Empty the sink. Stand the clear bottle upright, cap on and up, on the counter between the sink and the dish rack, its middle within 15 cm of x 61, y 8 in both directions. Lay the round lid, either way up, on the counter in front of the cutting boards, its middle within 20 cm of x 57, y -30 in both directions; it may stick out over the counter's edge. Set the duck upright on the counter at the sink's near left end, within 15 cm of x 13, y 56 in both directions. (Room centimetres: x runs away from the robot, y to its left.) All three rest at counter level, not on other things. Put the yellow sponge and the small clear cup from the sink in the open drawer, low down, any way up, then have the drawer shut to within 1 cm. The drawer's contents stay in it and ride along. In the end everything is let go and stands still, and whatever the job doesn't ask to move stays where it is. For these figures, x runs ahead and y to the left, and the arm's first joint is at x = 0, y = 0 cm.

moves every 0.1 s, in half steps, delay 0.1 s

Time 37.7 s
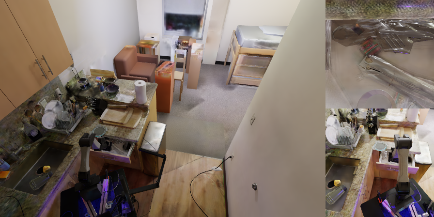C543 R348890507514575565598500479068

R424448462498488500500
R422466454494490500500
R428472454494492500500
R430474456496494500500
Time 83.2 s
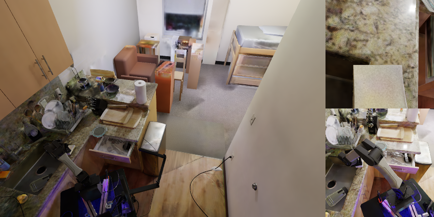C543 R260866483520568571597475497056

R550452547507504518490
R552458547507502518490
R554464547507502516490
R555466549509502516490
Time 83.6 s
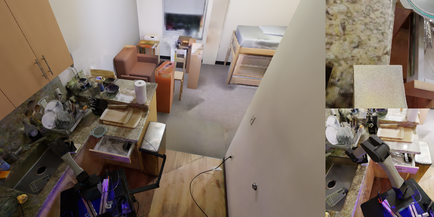C543 R274864486522572566597475494056

R553470549509502516490
R553472549509500516490
R555476551509500516490
R555480555511500515490
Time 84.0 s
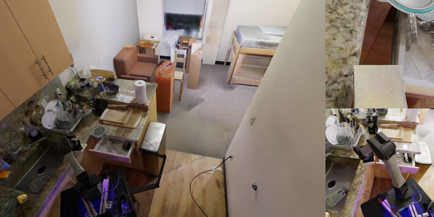C543 R289865488524575561597475493056

R553486557511500513490
R553488557511500513490
R551492561513498513490
R551496563515498513490
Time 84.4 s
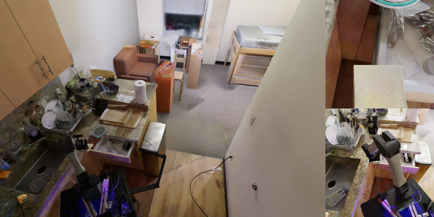C543 R302868491525579556597476492056

R553498565515498511490
R552504569517498511490
R552512573516498509490
R554524571516496507490
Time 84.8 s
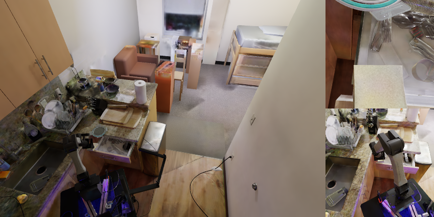C543 R313871496523581554597479490056

R552534573516496505490
R548534580520496505490
R545530588524496505490
R535532596530494506490
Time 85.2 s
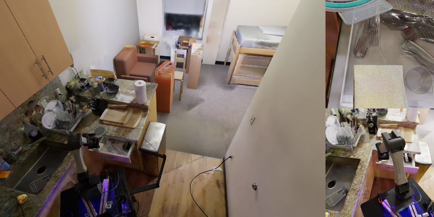C543 R324880501522582552597480490056

R525530605536494506490
R515526605538494506490
R507510594536496504490
R502512578532498502490
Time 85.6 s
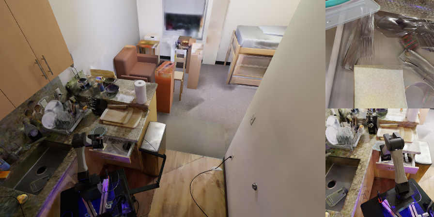C543 R330890508520580557598482491056

R501508566528500503490
R499506566528500503490
R501500560526500503490
R503500554524502501490
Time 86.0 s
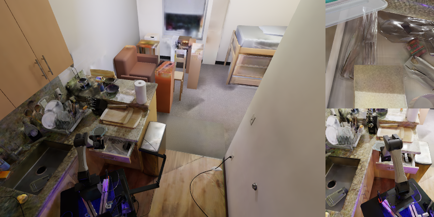C543 R330895512518578560598483492056

R503498550522502501490
R503492550522502501490
R502492546522502501490
R502494542520502501490
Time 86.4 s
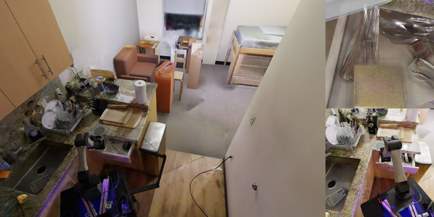C543 R330898513518577562598483492056

R504498540520502501490
R504496536518502501490
R504492534516502501490
R504490530514502499490
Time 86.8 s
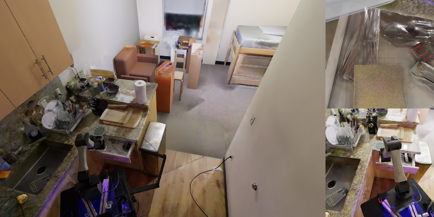C543 R330900515518575564598484492056

R504490530514502499490
R505490528512502499490
R505490528514504499490
R505488526512504499490
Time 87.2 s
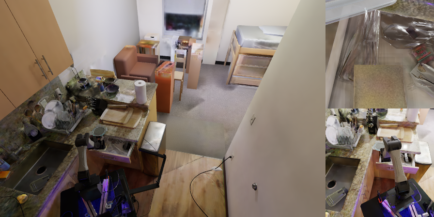C543 R329900515517575564598484492056

R505488520510504499490
R505488516508502500490
R505490514506502500490
R502492508
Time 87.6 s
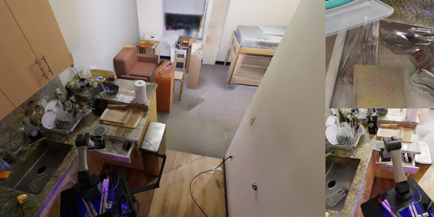C543 R330899517517572567598485491056

R502496504
R500498502
hold
hold
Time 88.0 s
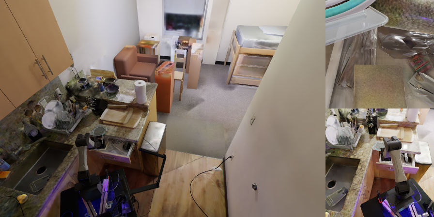C543 R330899518518571568598485490056

hold
R498500498500500500520
R498500498500500500520
R498500498500500500514
hold
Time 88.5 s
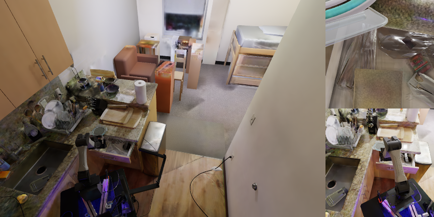C543 R330899518518571568598485490076

hold
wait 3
R498478498
R500458498
R503430486
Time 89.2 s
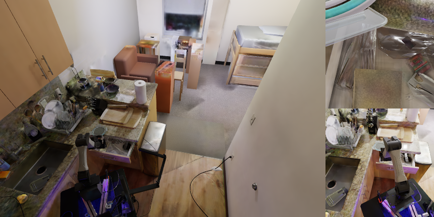C543 R330898518518571568598485490074

R505404472500502504500
R506404454500502506500
R507420438500502508500
R510444419497504510500
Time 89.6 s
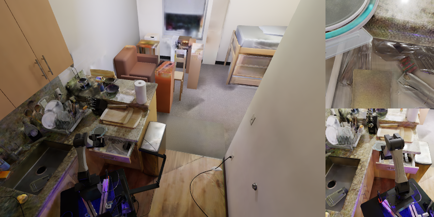C543 R331886514518570569598485489074

R507472438494502508500
R507480440497502510500
R509480437501504514500
R512476419501504516500
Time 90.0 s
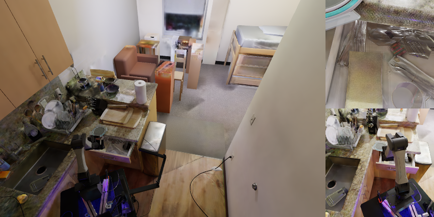C543 R333882503518573566598486488074

R514484421503504516500
R511492431505504516500
R509500435507504516500
R509514439505504516500
